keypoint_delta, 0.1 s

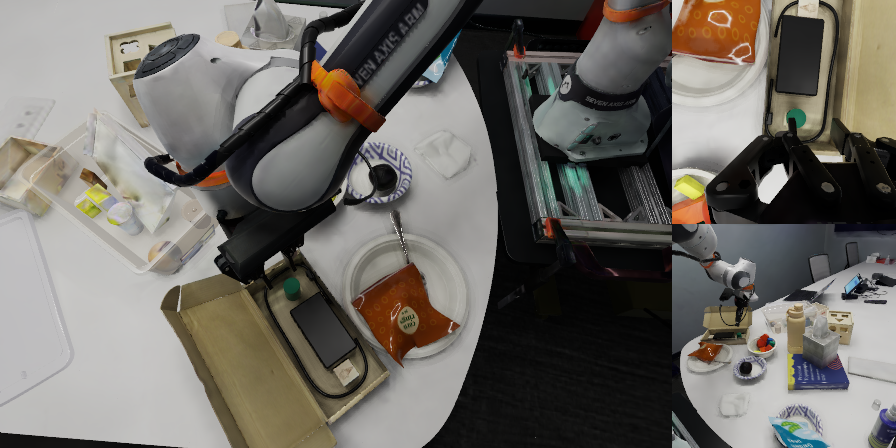R -89 553 198, 18 95 -26, -77 -2 -64, 41. Camera 666, 0 89 46, 100 0 0

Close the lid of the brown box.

R499479471477511522490501498
